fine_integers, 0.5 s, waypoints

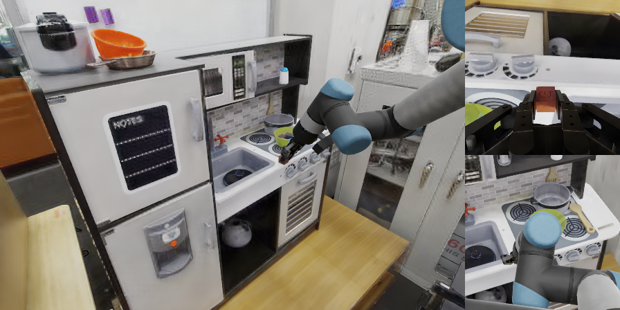R 683 -182 28, 49 2 -87, -5 100 0, 23. Camera 225 445 464, 67 -57 -48, -67 -75 -5
68260,-18168,2812,-619,26228,159,2347

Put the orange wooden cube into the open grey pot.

70736,-21613,10771,-213,25673,46,2
